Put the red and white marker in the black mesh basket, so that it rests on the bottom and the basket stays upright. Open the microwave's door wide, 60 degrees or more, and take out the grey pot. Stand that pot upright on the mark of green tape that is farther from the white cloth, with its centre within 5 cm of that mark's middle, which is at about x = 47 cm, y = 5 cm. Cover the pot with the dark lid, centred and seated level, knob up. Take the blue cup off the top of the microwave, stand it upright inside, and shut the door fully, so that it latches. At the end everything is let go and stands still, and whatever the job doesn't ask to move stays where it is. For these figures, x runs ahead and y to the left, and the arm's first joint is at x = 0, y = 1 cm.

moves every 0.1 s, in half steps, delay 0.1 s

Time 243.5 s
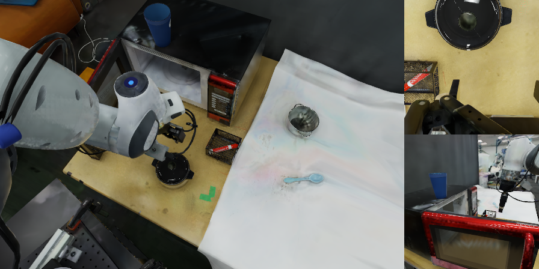C564 R466693347507598517408500538089e433546268

R460380632546496486500
R460380636546496484500
R462380638546496484500
R464378640546494484500
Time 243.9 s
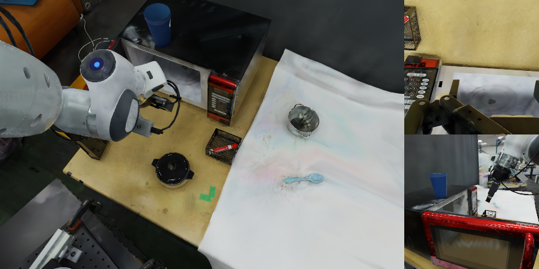C564 R459675367514591538406499535089e424542266

R468378644546494484500
R480390642544494484500
R490402642542494484500
R506430632538496484500
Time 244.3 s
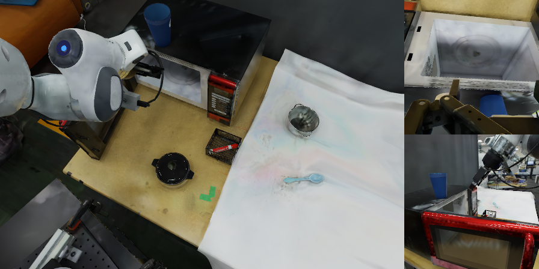C564 R453656387519579558405499532089e416541268

R522456624536498486500
R530484604530500488500
R534502588524500488500
R532510564516500490500
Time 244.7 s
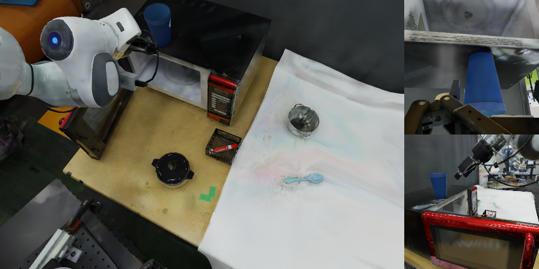C564 R452646401521568570405498531089e412543274

R524512546510498492500
R520510532506498494500
R516508522504498494500
R516508518504498494500
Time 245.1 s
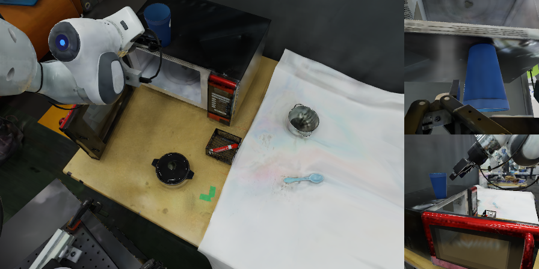C564 R454647406522565573405498531089e413546278

R516510516504498494500
R514510514504498494500
R512510510
R508506506
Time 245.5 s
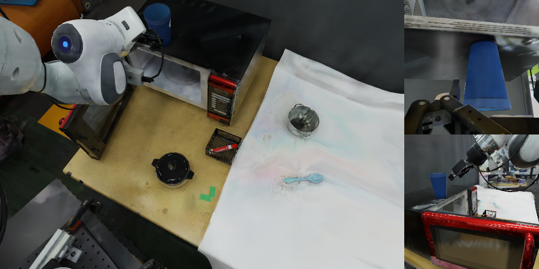C564 R455647407523563574405499530089e413548280

R504502504
hold
R498494498
R498496496
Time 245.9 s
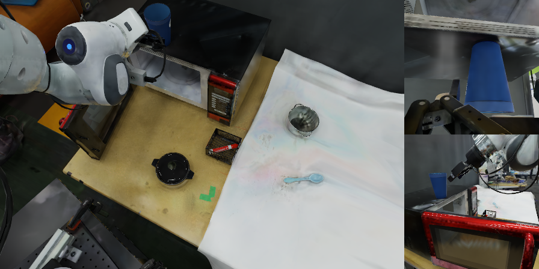C564 R456648408524562575405500530089e413549281

R498498496
R498498496
R498498496
R498498496
R498498496
R498498496
R498498496
R498498496
R498498496
R498498494
R498500494
R498500494
R498502496
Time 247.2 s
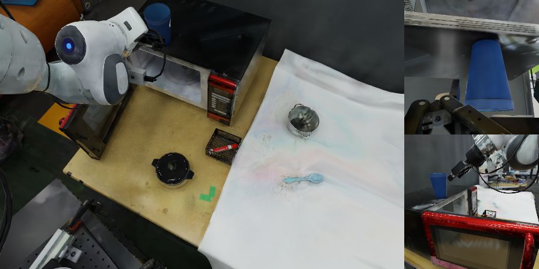C564 R456648408524562575405500530089e413549281

R498502496
hold
hold
hold
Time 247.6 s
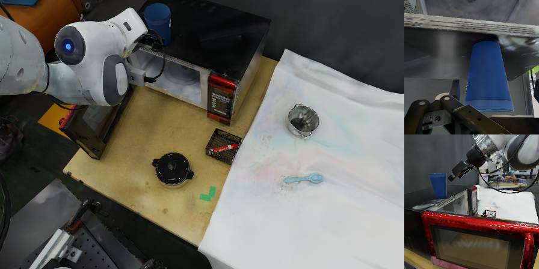C564 R456648408524562575405500530089e413549281

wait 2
R508510522
R514520542498500502500
R522522562
R528522580
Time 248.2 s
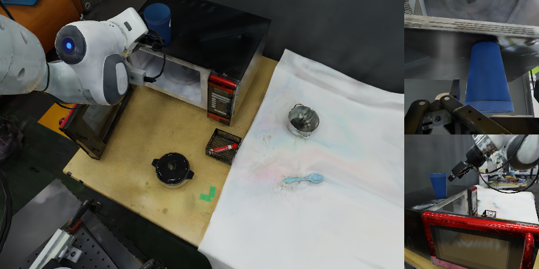C564 R456648409523563574405499530089e414549281

R530522588
R528520588
R526520588
R526518586
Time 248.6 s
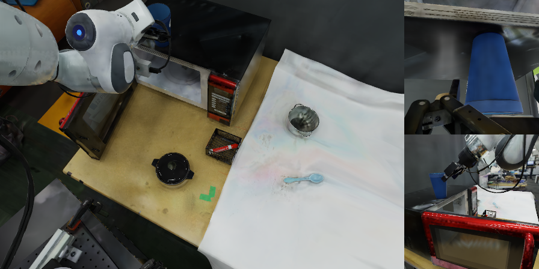C564 R459649417523564574405499531089e417553285

R524518578
R522516572
R516518554
R512518540
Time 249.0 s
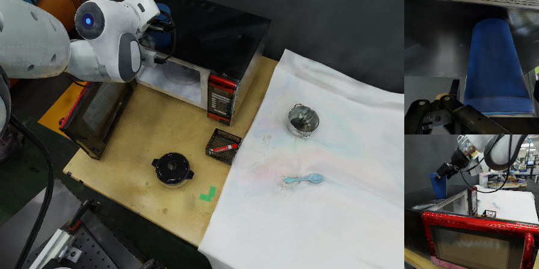C564 R462649425523564574405499531089e419557289

R508518530
R506516524
R504516520
R504516518
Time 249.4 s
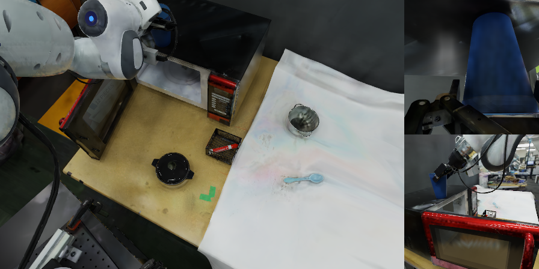C564 R462649427523563574405499530089e420559291

R504514516
R504510512
R504506508
hold
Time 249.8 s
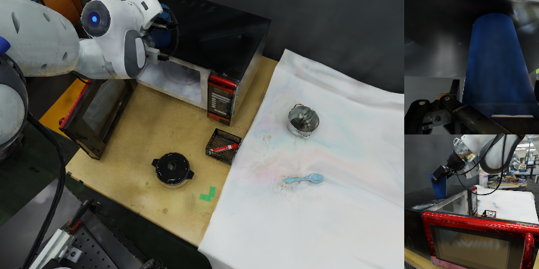C564 R463651429523563574405500530089e421561292

hold
R500496498
R498496496
R498498496
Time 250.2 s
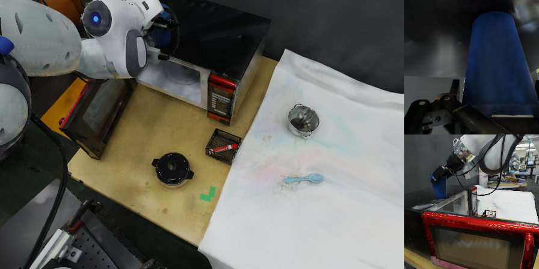C564 R463651430523563574405499530089e421562293

R498498494
R498498494
R498498494
R498498494
R498498494
R498498494
R498498494
R498498496
R498498496
R498498496
R498500496
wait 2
R500500500500500500460
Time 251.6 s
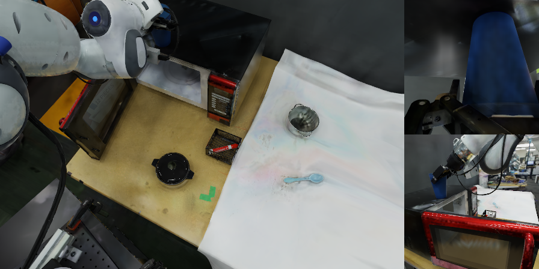C564 R463651429523563574405499530089e421561292

R500500500500500500460
R500500500500500500460
R500500500500500500460
R500500500500500500460
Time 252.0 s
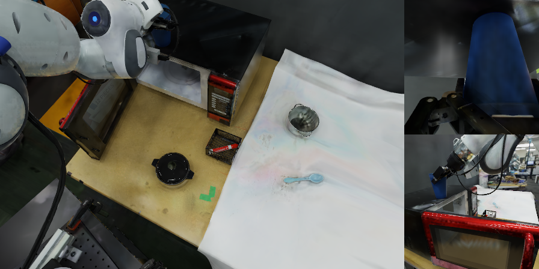C564 R463651429523563574405499530079e421561292

R500500500500500500460
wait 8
R494482484500502500490
R490462466500504500490
R486458418496514502490
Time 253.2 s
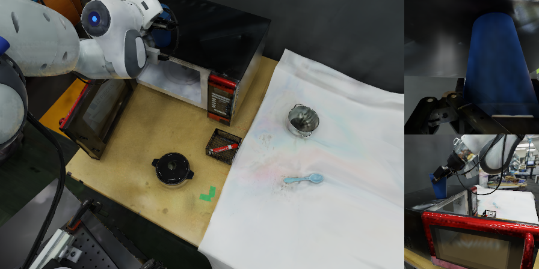C564 R463650429523563574405500530079e419560291

R482462378492524506490
R478476340490534508490
R472490324488538510490
R472500362490528510490
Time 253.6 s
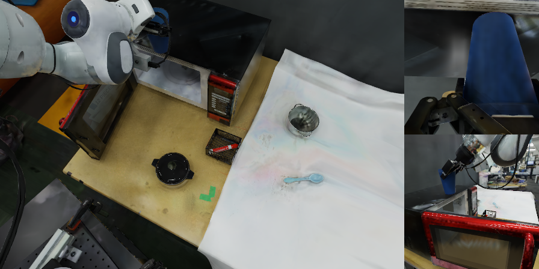C564 R463646414532566568409501541079e409552285

R484546388492526510490
R502588410492526510490
R526628440494524506490
R538650470496522502490
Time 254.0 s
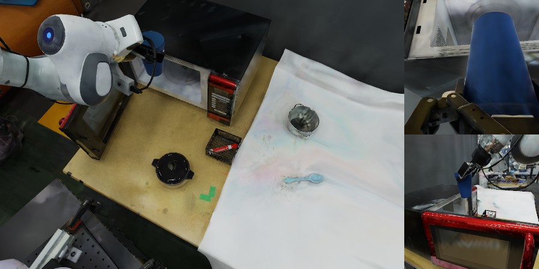C564 R460653395536572559416499554079e398547279

R544660496498518498490
R548670512500516496490
R546662528502514496490
R542654542504510496490
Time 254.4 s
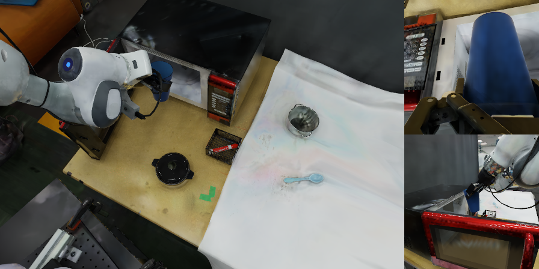C564 R465675387540576551422500562079e398556289

R534632552506506496490
R528614558508504496490
R522588556508502496490
R518570554508500496490
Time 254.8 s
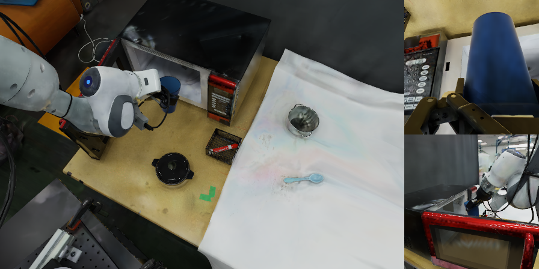C564 R469694389543577548424501566079e399569300

R512546546508498496490
R508528538508498498490
R506518532508498498490
R504512528508500498490
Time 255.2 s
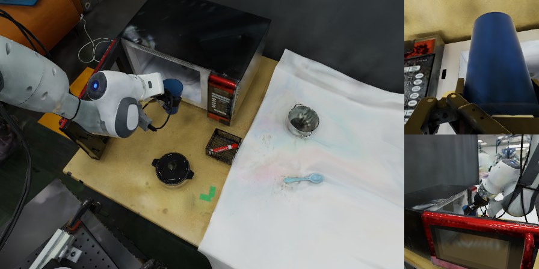C564 R470700391543576548424502566079e400576304

R504510526508500498490
R502512524508498498490
R502514520506498498490
R504512512
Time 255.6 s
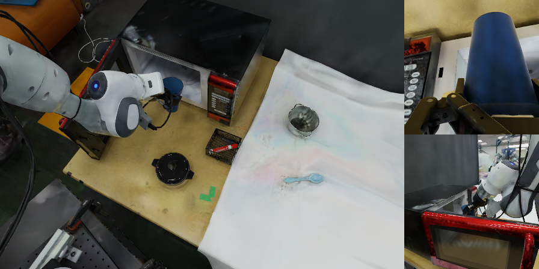C564 R470700394544575550425500566079e400577305

R506506508
R504500504
R500496502
R498494498
